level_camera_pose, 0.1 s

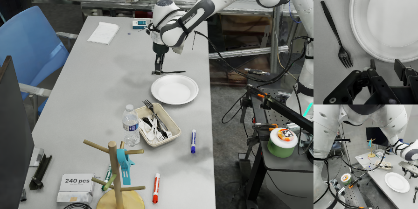R 14 976 1307, -5 100 2, -18 1 -98, 40. Camera 1071, 0 68 74, 100 0 0
R504744577495600502482501402040

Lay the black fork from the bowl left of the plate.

R503743566489599504466500406041
